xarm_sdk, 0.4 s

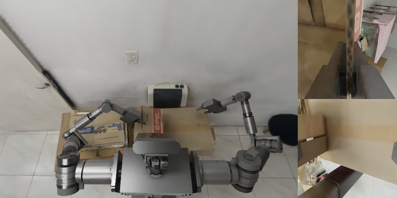R 469 -358 285, 8 57 -82, -1 -82 -58, 80. L 368 76 293, -24 -79 -57, -1 -58 81, 2. Camera -109 17 1438, 51 2 -86, 1 -100 -2
right.set_servo_cartesian([469.3, -358.3, 285.1, -144.8, -3.7, -3.2])
right.set_gripper_position(850)
left.set_servo_cartesian([368.0, 75.6, 292.9, 124.8, 7.5, -11.6])
left.set_gripper_position(24)

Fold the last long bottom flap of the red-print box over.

right.set_servo_cartesian([468.7, -356.1, 285.4, -144.5, -3.7, -3.3])
left.set_servo_cartesian([369.0, 71.1, 292.7, 125.0, 7.8, -11.0])
left.set_gripper_position(2)
